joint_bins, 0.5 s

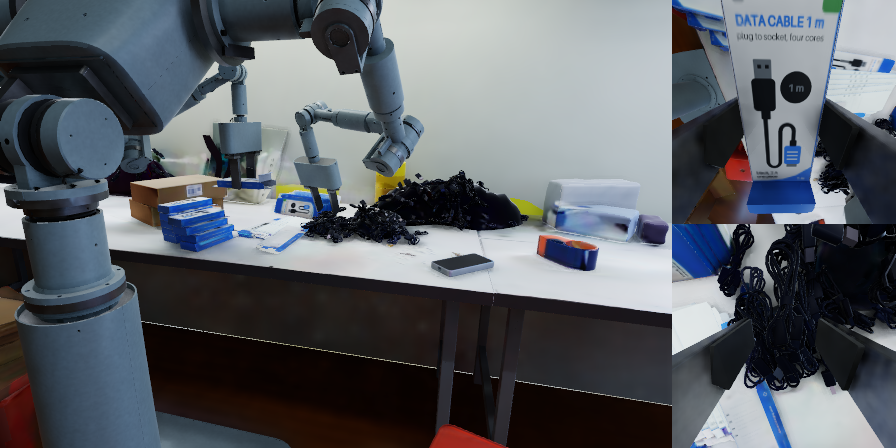R joints 0 84 -156 80 -159 92 82, 584 -170 84, 34 -14 -93, -38 -92 0, 61. L joints -14 102 -28 -85 -51 117 -160, 414 36 185, 0 0 -100, 99 -16 0, 62. Camera -647 -542 382, 93 26 -26, 27 -96 0

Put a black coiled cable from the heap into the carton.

127 128 128 126 127 126 128 180 128 128 128 128 128 128 128 139
